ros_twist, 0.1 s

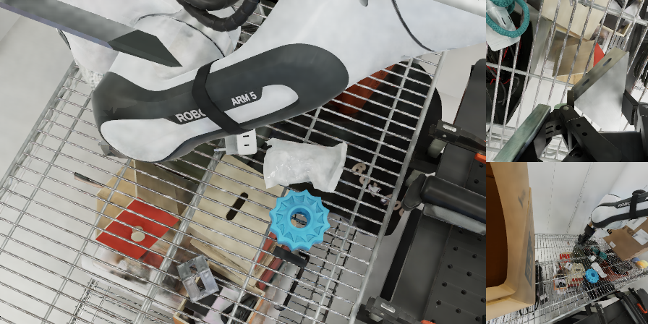R 737 61 58, -1 2 -100, -36 93 3, 54. Camera 446 332 845, 17 -34 -92, -90 -44 0

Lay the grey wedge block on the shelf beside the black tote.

twist: {linear: {x: 0.000, y: 0.001, z: -0.034}, angular: {x: 0.00, y: 0.00, z: 0.00}}
gripper: {position: 0.014}
